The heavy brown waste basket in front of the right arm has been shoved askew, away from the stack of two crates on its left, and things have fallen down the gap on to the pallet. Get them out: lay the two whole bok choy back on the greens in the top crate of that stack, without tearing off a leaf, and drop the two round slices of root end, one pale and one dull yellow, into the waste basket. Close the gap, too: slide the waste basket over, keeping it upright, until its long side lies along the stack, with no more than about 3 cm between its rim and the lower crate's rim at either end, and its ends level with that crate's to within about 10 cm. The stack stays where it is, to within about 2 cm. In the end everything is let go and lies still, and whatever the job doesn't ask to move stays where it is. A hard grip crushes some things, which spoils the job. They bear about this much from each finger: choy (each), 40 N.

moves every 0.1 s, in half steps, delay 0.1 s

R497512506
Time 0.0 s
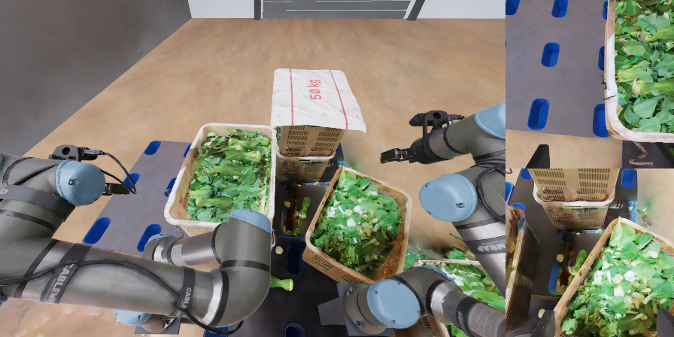C550 R612627362501587548600499500087 L387625333499588548600502499087

R494524511498498500500
R488554524496494499500
R484574532494492499500
R477608547492490499500
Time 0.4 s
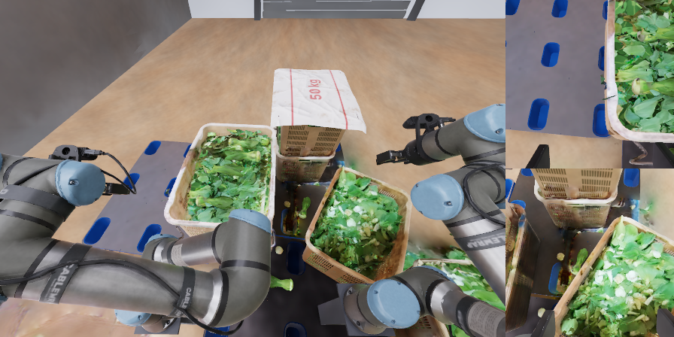C550 R610633365500588547600499502087 L387625333499588548600502499087

R472624554490488500500
R469642561488486500500
R469642561488486500500
R469644561488486498500
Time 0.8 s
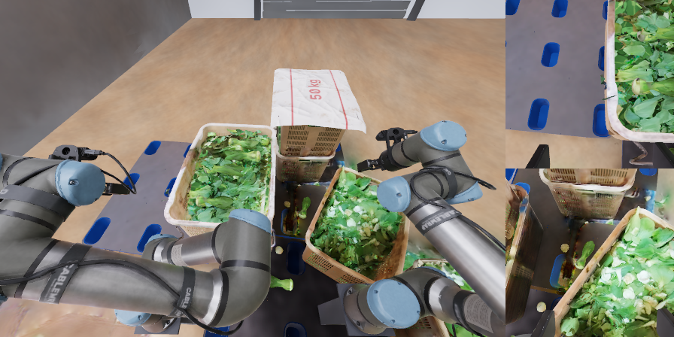C550 R605656375497591542600499510087 L387625333499588548600502499087

R469644561490486498500
R469644561490486498500
R468644563488486500500
R469644561488484500500
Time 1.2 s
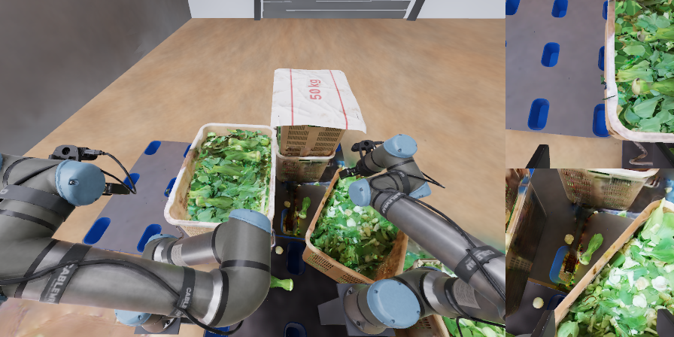C550 R599682387495593535598499519087 L387625333499588548600502499087

R469644561488484500500
R469642561490486498495
R468644563490488498495
R468644563490486498494
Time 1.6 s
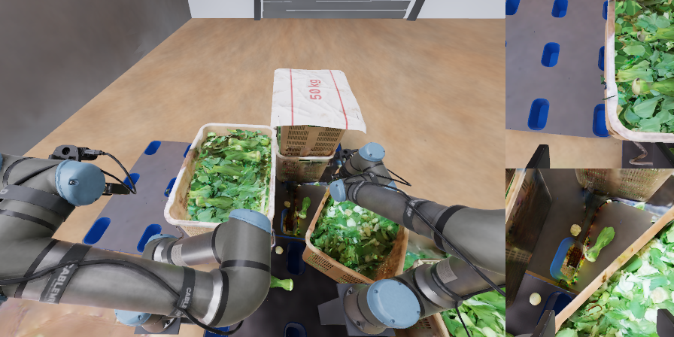C550 R593708398492596527596500528085 L387625333499588548600502499087

R466644563488484500500
R469642561488484500500
R469642561490486500500
R469644561490486498500
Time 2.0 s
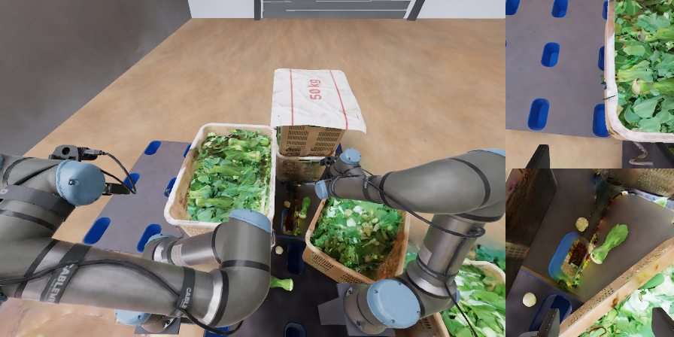C550 R588735410491598520593502537081 L387625333499588548600502499087

R466644563490486498500
R467646561488486498500
R467644561490486500500
R467646559490486500500
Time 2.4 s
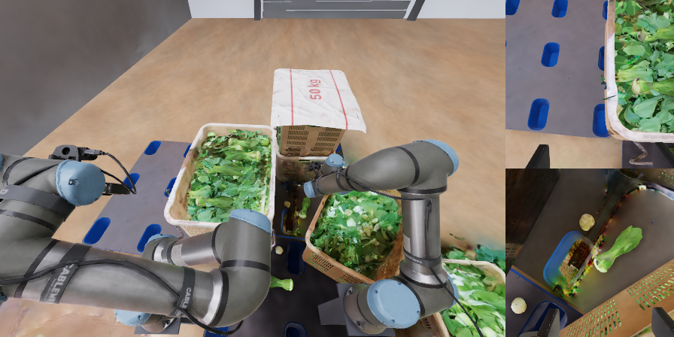C550 R582761421490599512589503545081 L387625333499588548600502499087

R465646557490486500500
R465646557488488498500
R466646555488488498500
R464648553490488498500
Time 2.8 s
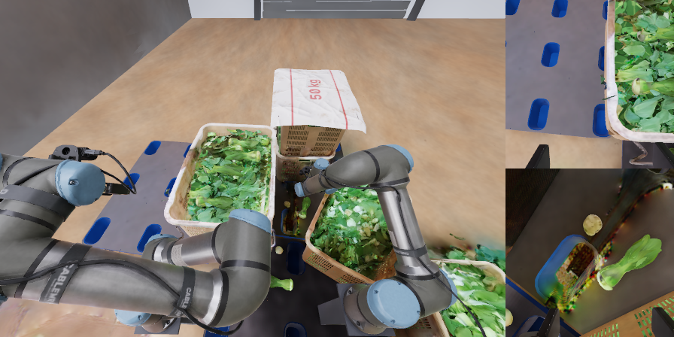C550 R575788432490599505585506552081 L387625333499588548600502499087

R464648553490486500500
R463646546492488501500
R462644544492490499500
R466626532494492499500
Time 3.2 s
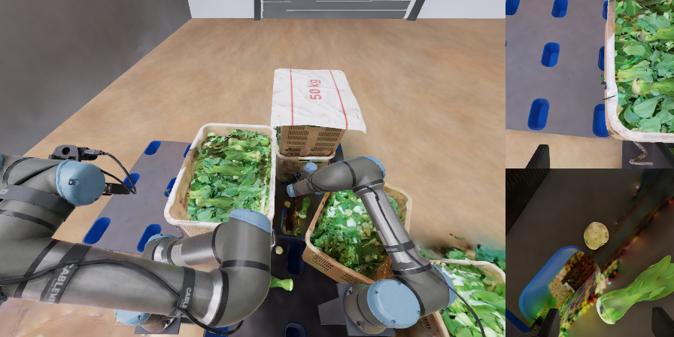C550 R569814442490599499581509558081 L387625333499588548600502499087

R471606527494492499500
R481572513496496499500
R484550507
R494524501
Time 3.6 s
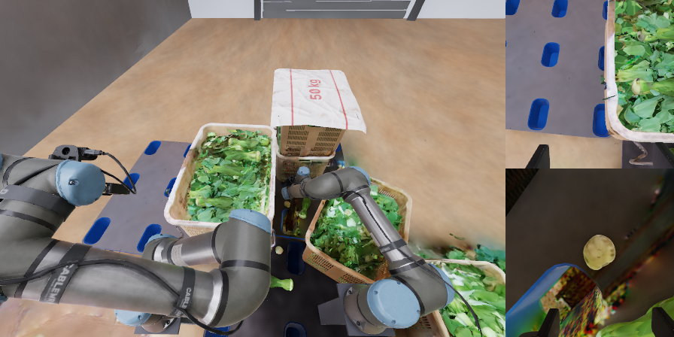C550 R564832447491599495579510560081 L387625333499588548600502499087

R498512502
hold
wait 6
R495510503504500503500
R491522506509500504500
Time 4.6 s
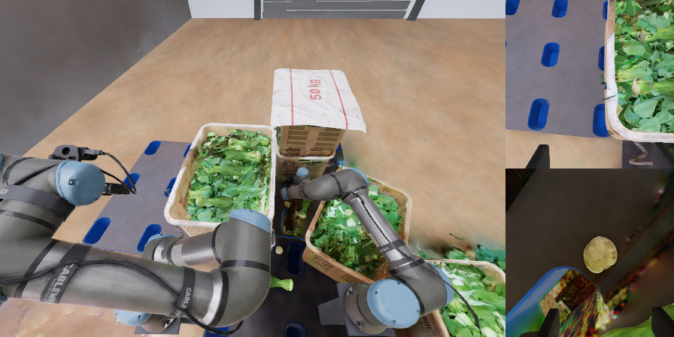C550 R563834447491599495579510560081 L387625333499588548600502499087

R481550515521500506500
R474570520531500508500
R474590522533502508500
R473594524531502508500
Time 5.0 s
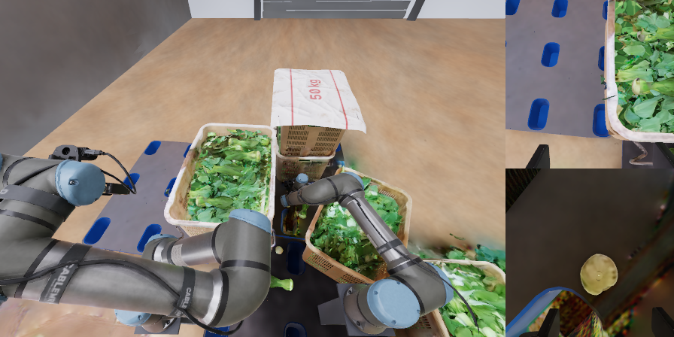C550 R560844450487599509579505561081 L387625333499588548600502499087

R480584521519500505500
R485568516508500501500
R490548510
R493538505
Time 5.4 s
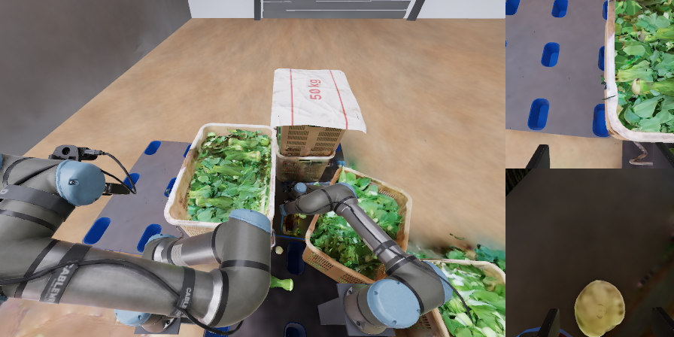C550 R556858453484597520579500561081 L387625333499588548600502499087

R495526503
R495522503
R497512504
R498506502
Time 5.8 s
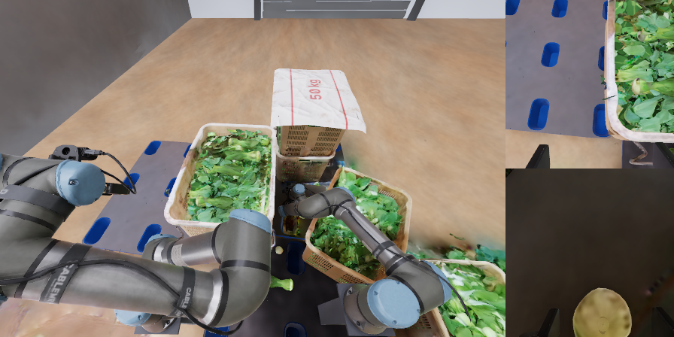C550 R556863454485597520579500561081 L387625333499588548600502499087

hold
hold
hold
R500500500500500500466
R500500500500500500466
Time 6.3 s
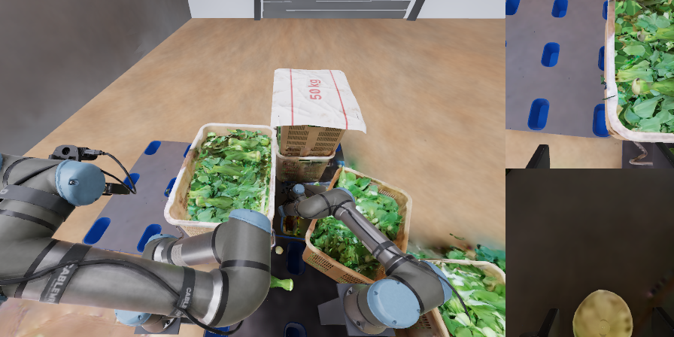C550 R555864454485597520579500561080 L387625333499588548600502499087

R500500500500500500467
R500500500500500500484
R503494496
R500500500
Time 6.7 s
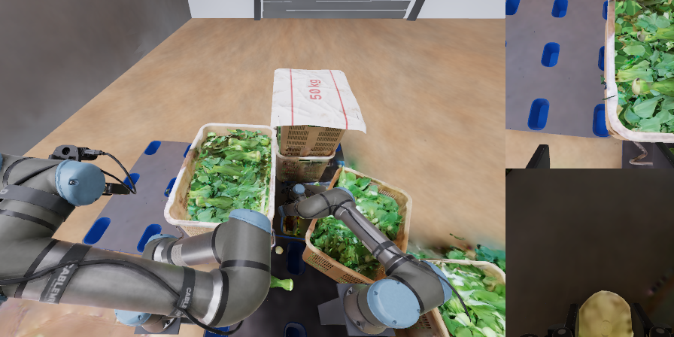C550 R555863454485597520579500561048 L387625333499588548600502499087

hold
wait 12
R500492498
R502482498
R502470498
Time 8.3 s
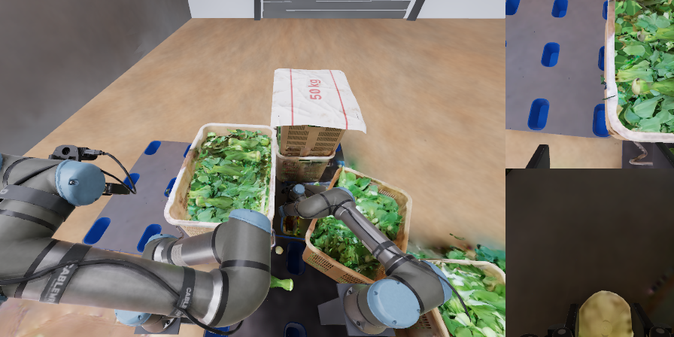C550 R556863453485597520579500561048 L387625333499588548600502499087

R502460502
R502464502500500500491
R501468504500500500491
R501480504500500500491
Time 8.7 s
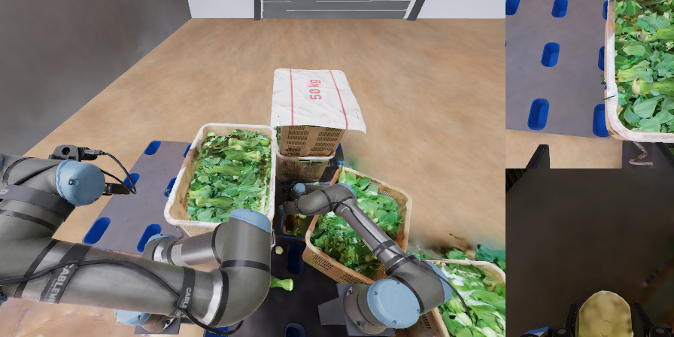C550 R556858453485597520579500561048 L387625333499588548600502499087

R500488502
R499494504
R499494506
R499494506
R499494506
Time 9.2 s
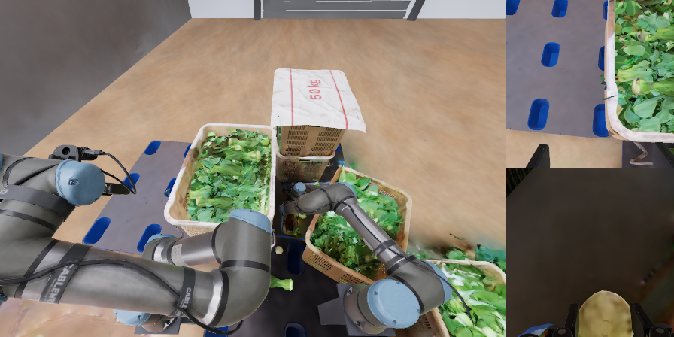C550 R556856452485597519579500561048 L387625333499588548600502499087

R499496504
hold
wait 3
R502488500496500501490
R504476501491500503490
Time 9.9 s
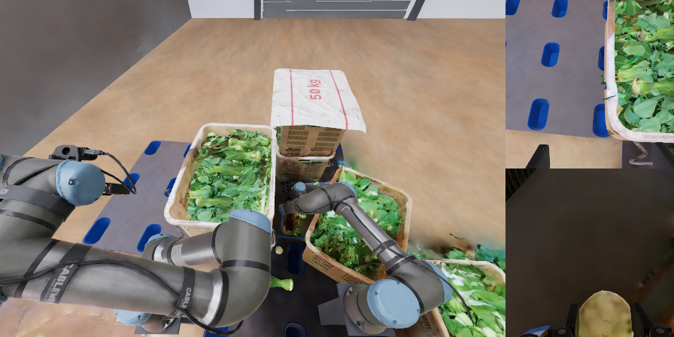C550 R556856453485597519579500561048 L387625333499588548600502499087

R508446503483500503490
R512426502477500504490
R520392502473502503490
R525374496471504503490
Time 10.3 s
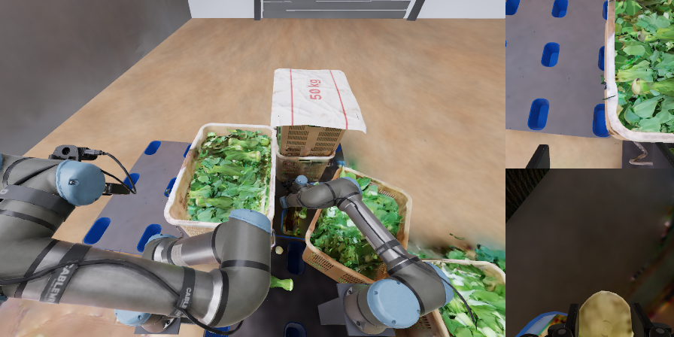C550 R558845454483598509579508560048 L387625333499588548600502499087

R534356490475508502490
R538354482480510500490
R545356476486512500490
R546358472488512498490
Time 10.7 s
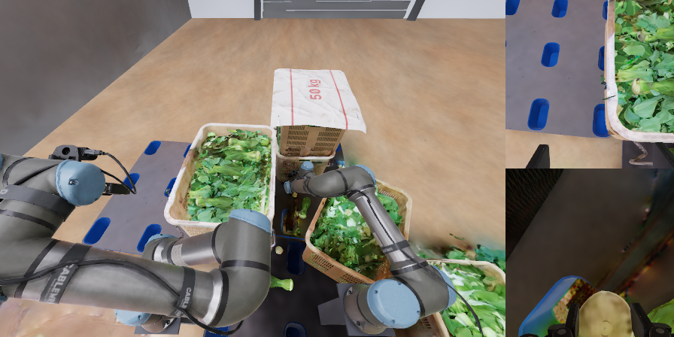C550 R564820452482598495582518554048 L387625333499588548600502499087

R551360466492514497490
R553360463495514495490
R558364460497516495490
R560366458497516495490
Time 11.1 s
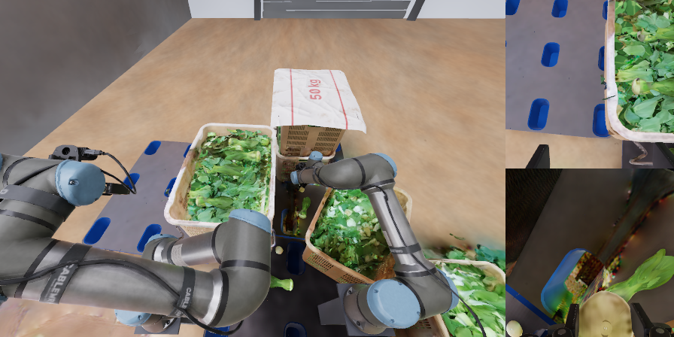C550 R573793446484598491587518546048 L387625333499588548600502499087

R565370455499516494490
R570374449499516494490
R579382445501518492490
R586390440501520494490
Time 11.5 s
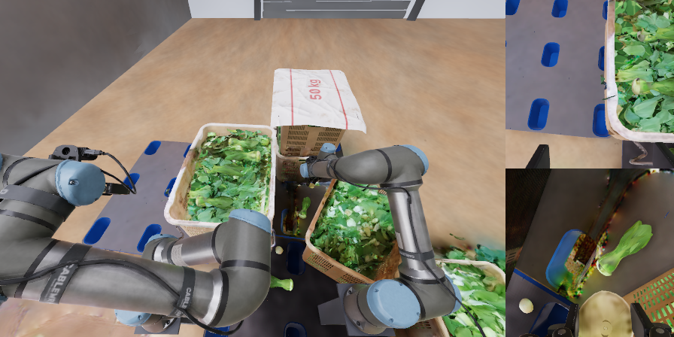C550 R585769437487599492592515537048 L387625333499588548600502499087

R602414431501520492490
R611436424501520492490
R622478418502520490490
R624502419504522491490
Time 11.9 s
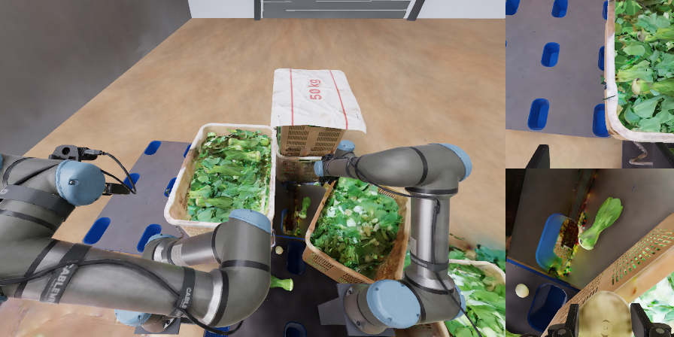C550 R604754425491599495596510525048 L387625333499588548600502499087

R625536417504520491490
R618548419503520492490
R611564424503518492490
R607572426501516492490
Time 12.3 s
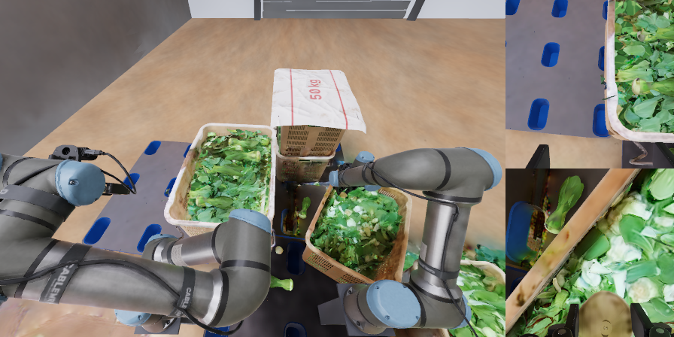C550 R627760410496600498599505513048 L387625333499588548600502499087

R590566437501512494490
R575558446501510496490
R549540464500508498490
R533532473500506498490
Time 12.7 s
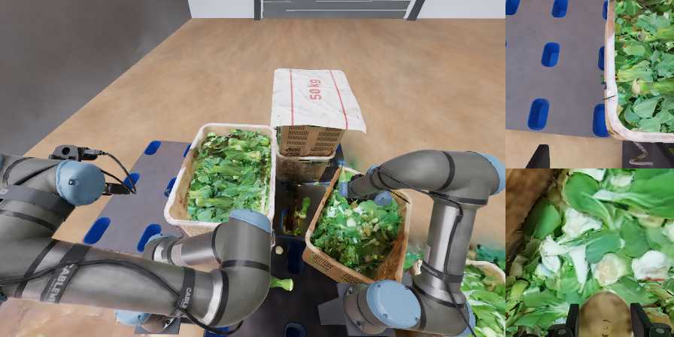C550 R643770400499600500600501505048 L387625333499588548600502499087

R515516486
R506510491
R501504496
R501504496
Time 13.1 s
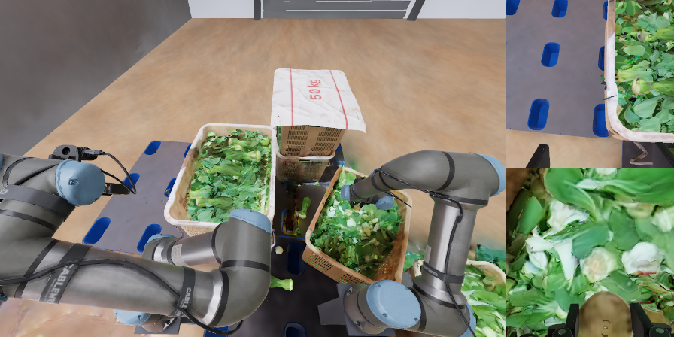C550 R646773397500600500600500503048 L387625333499588548600502499087

R500504498
hold
hold
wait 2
R500500500500500500518
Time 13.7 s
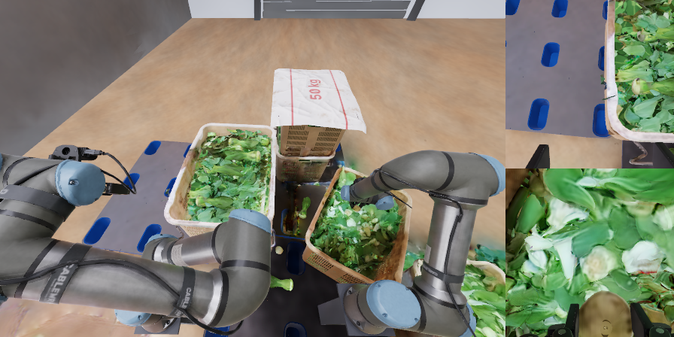C550 R646773397500600500600500503048 L387625333499588548600502499087

R500500500500500500518
R500500500500500500518
R500500500500500500508
hold
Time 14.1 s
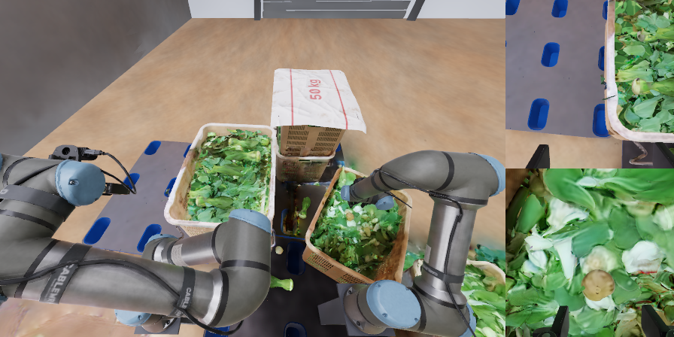C550 R646773397500600500600500503066 L387625333499588548600502499087

hold
hold
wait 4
R491494506498502498500
R481490513
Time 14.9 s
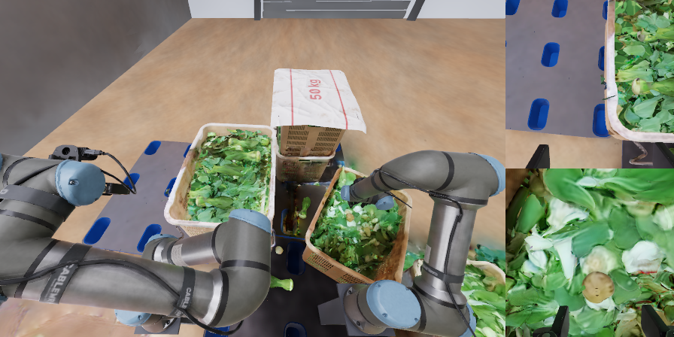C550 R646773397500600500600500503066 L387625333499588548600502499087

R460478529498506498500
R446466541501506496500
R420454561499510494500
R404450570497512491500
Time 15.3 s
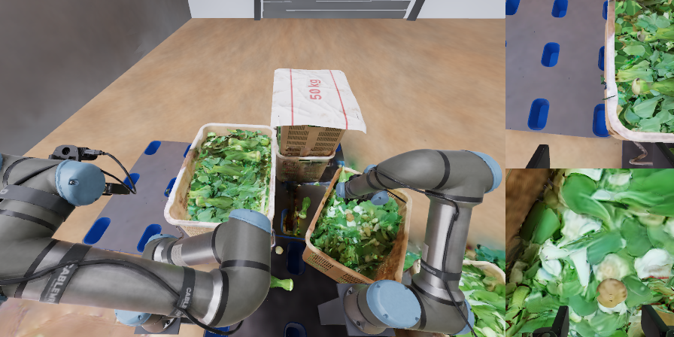C550 R638770402502600499600498499066 L387625333499588548600502499087

R388454582497514491500
R383462585497514491500
R379478588497514491505
R379492588495516491505
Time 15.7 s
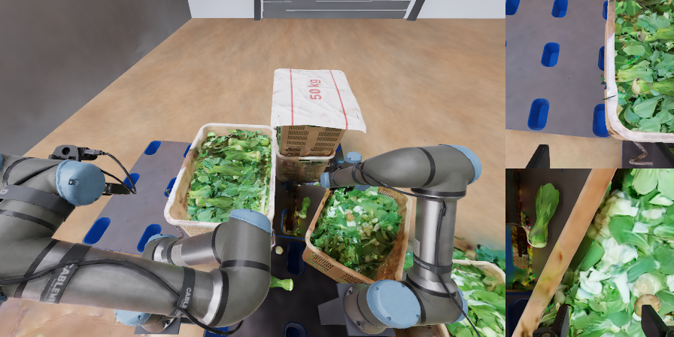C550 R618762417507600497599493491066 L387625333499588548600502499087

R379516584496516489506
R382530583496516489500
R393562576495516491500
R404584570495518493500
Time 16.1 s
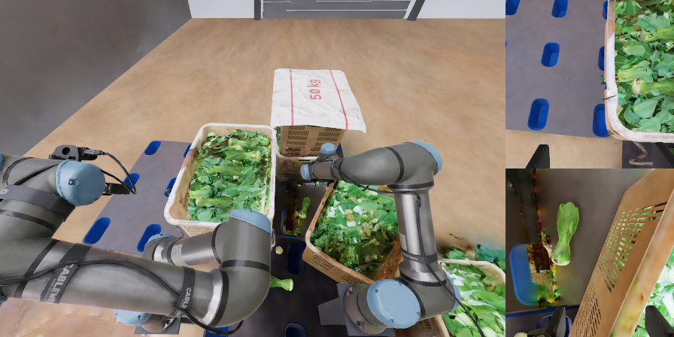C550 R596765433513599493597486481072 L387625333499588548600502499087

R423612557495518493500
R434624549495516493500
R457632537495514495500
R468634531495514495500
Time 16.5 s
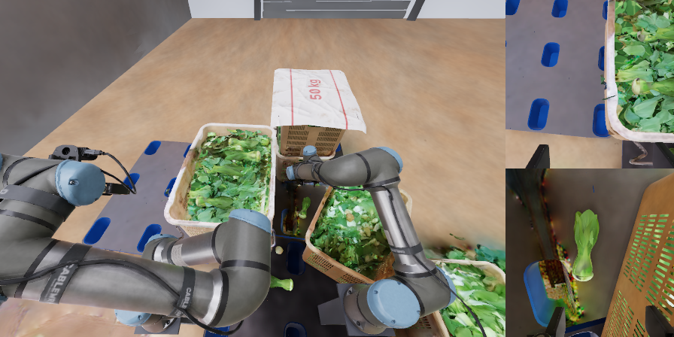C550 R582785443516598489594481471072 L387625333499588548600502499087

R485616516494512497500
R493600507494510497500
R502566498496506499500
R507546497
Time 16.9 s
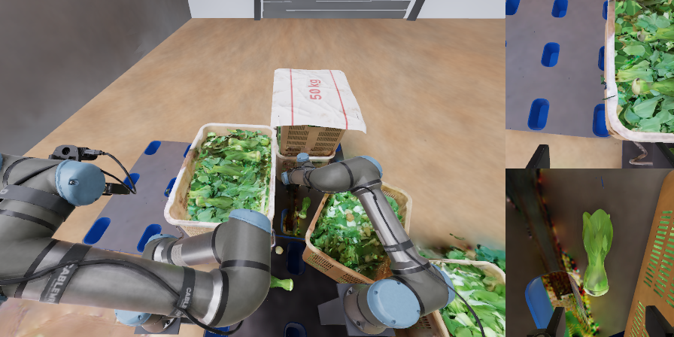C550 R579806446517597484591478465072 L387625333499588548600502499087

R505520497
R502508500
hold
hold
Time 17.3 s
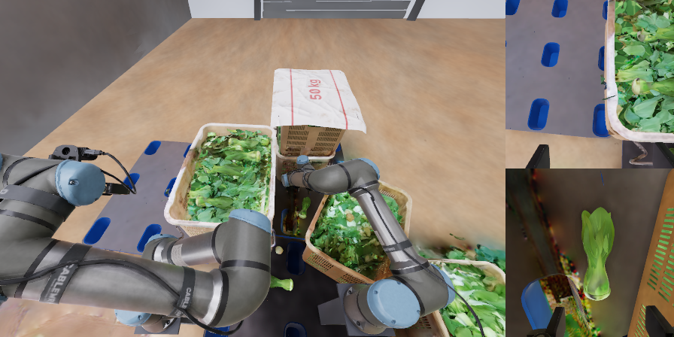C550 R580810446517597484591478465072 L387625333499588548600502499087

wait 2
R503512496
R503524494
R508552491498502498500
R512570488
R519594483
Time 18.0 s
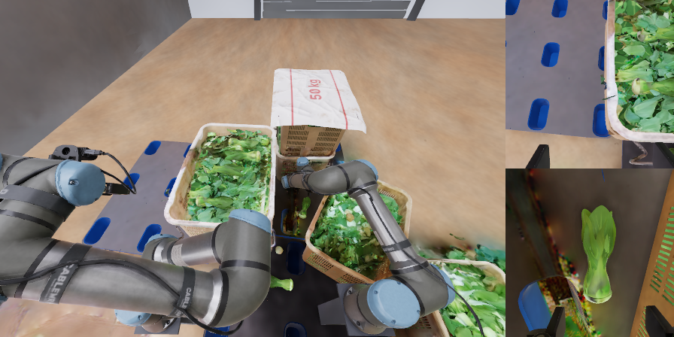C550 R581816445518597483591477464072 L387625333499588548600502499087

R522604481500502498500
R522612481499502496500
R522612481
R522606481
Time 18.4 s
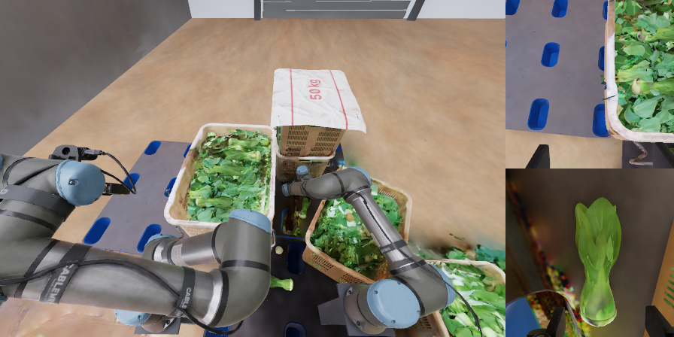C550 R584835442519596482590475464072 L387625333499588548600502499087

R522600481500500498500
R517582485
R512566488
R510546492
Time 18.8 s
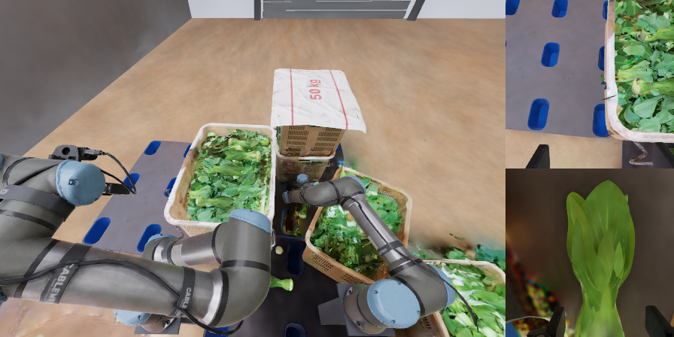C550 R588852438520596482589474464072 L387625333499588548600502499087

R509536494
R507526497
R505522497
R502512498
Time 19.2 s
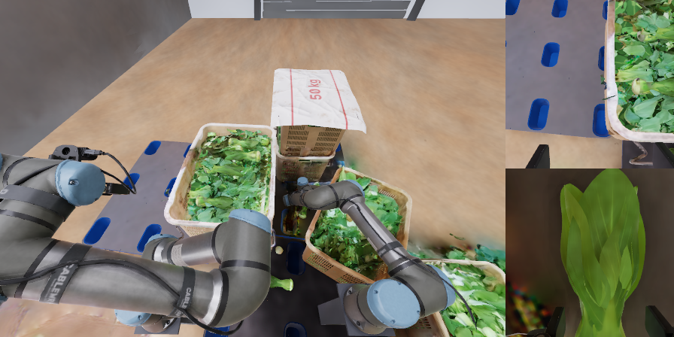C550 R589859437520596482589474464072 L387625333499588548600502499087

R502504498
hold
hold
R500498502500500500460
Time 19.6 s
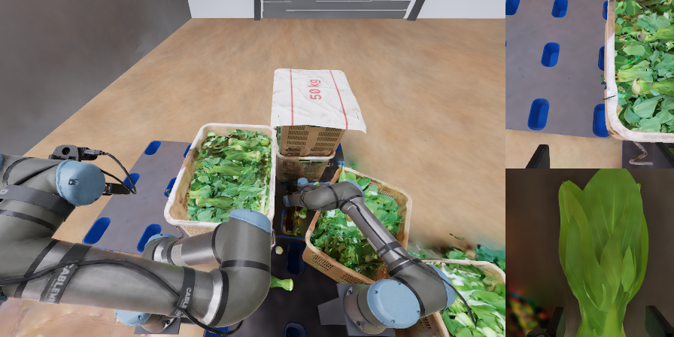C550 R589860437520596482589474464072 L387625333499588548600502499087

R500498502500500500460
R500498502500500500460
R500500502500500500460
R500500502500500500460
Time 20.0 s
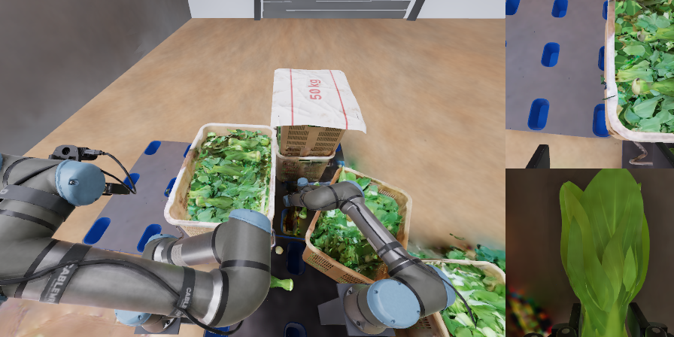C550 R589860437520596482589474464043 L387625333499588548600502499087

R500500500500500500460
R500502498500500500460
hold
hold
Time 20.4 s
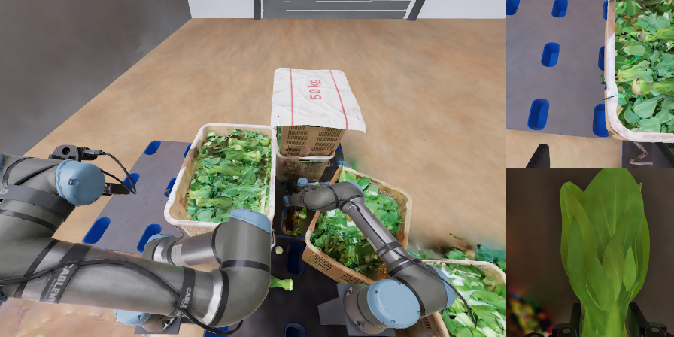C550 R589860437520596482589474464043 L387625333499588548600502499087

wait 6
R498486502
R497474504498500498490
R491440505498498498490
R486418510498494498490
R481382505500490500490
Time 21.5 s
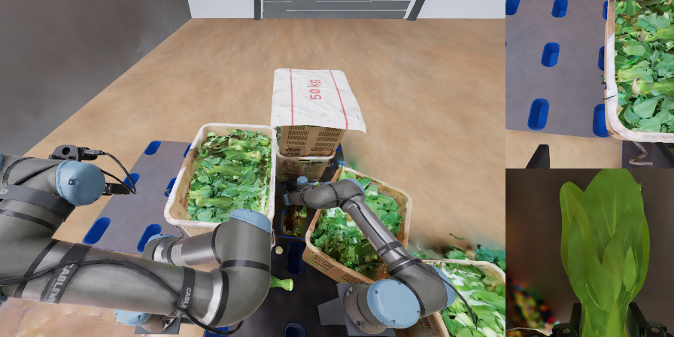C550 R589854437521596481589473464043 L387625333499588548600502499087

R477362502500488500490
R473344489502486502490
R472342485504486503490
R473342479505484505490 L494498501
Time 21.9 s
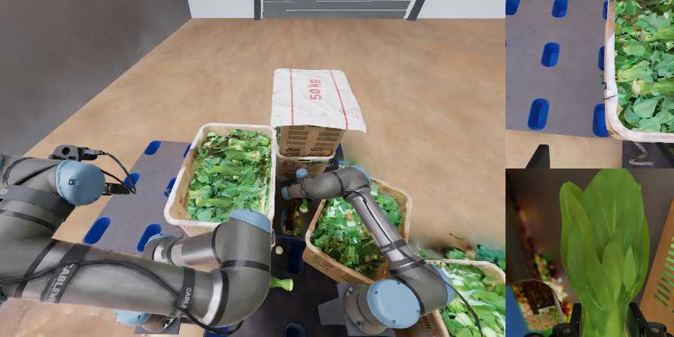C550 R585830436522596483592473471043 L387625333499588548600502499087

R474340477505482507490 L487496502
R474344473505480507490 L471490503
R473344469505480507490 L460486505
R471344468503480509490 L446482507
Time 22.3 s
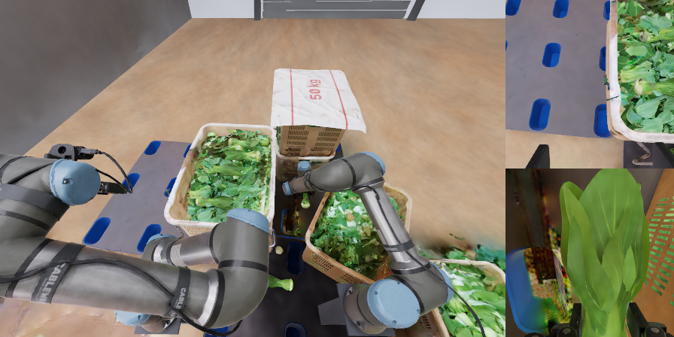C550 R581801431521597488596477481043 L384624333499588548600502499087

R473342467503478509490 L442480508
R471344466503478509490 L432476508
R471344466503476509490 L427474509
R469344468500476510490 L425474509
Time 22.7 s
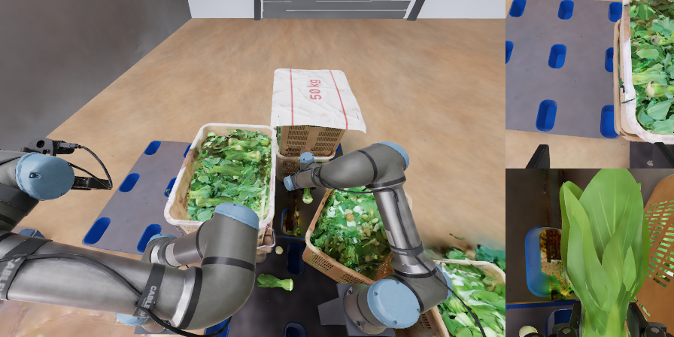C550 R576773425517598492598483494042 L372620334499588548600502499087

R469342468499476508490 L425474509
R467344470499476508490 L429476510
R467346470499474508490 L431478510
R465346469499472508490 L442482508
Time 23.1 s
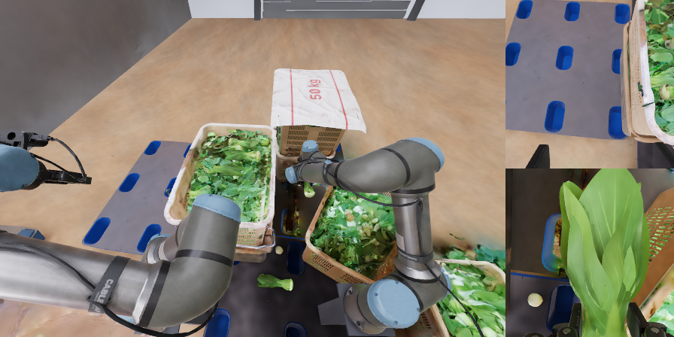C550 R570745419513599494599488510042 L359616336499588548600502499087

R465346469497472508490 L450484505
R461346471497472508490 L465488504
R458346474497472508490 L475490504
R452348473497470508490 L487494502
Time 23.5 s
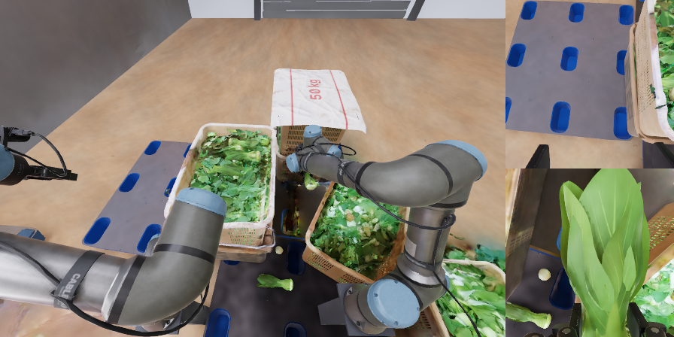C550 R564718414509599494596493527042 L351613337499588548600502499087

R448348472497468508490 L496498501
R438352471495466507490
R432356470495464507490
R412374470493460507490
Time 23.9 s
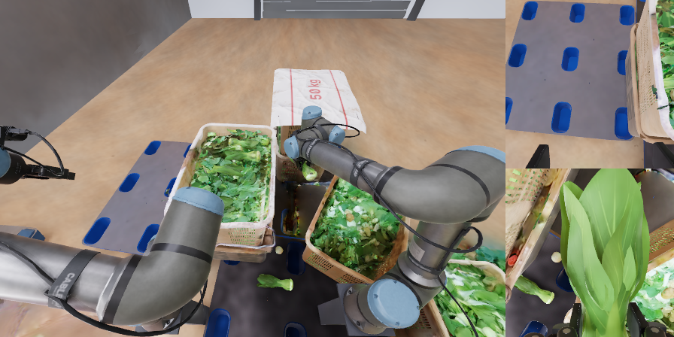C550 R554691409506600492588498547042 L350613337499588548600502499087

R398388468493458507490
R372420467491456506490
R362444467491456506490
R349476469491456505490
